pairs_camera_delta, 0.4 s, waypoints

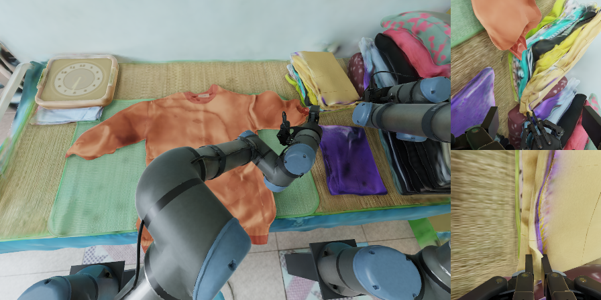R 595 -211 909, -11 -10 99, -18 -98 -12, 9. L 342 -113 781, 47 -47 75, -10 -87 -48, 83. Camera 781, 4 -45 -89

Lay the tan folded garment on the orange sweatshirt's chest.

R: position x=-5 y=+28 z=-76 rotation rx=-8.8 ry=-1.8 rz=-1.7 grip=-9 | L: position x=+0 y=+0 z=+0 rotation rx=+0.0 ry=-0.1 rz=+0.0 grip=-1
